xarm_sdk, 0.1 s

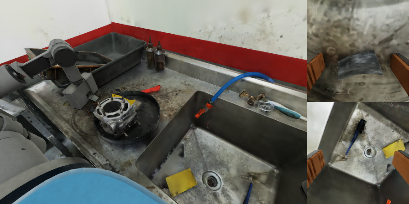R 311 -178 433, 0 0 -100, -43 90 0, 68. L 291 571 306, 2 0 -100, -94 -33 -2, 62. Base. Head 36 46. Camera 94 36 788, 56 45 -70, 58 -81 -6
right.set_servo_cartesian([310.7, -178.2, 433.1, -179.8, 0.0, -154.2])
right.set_gripper_position(847)
left.set_servo_cartesian([291.3, 570.8, 306.2, -179.1, -0.3, -70.8])
left.set_gripper_position(777)
base.move(0.0, 0.0, 0.0)
head.move(35.6, 45.8)

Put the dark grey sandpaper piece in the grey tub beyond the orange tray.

right.set_servo_cartesian([310.7, -178.0, 433.2, -179.7, 0.1, -154.2])
right.set_gripper_position(850)
left.set_servo_cartesian([290.9, 570.3, 304.4, -179.1, -0.3, -70.8])
left.set_gripper_position(776)
head.move(35.4, 45.8)
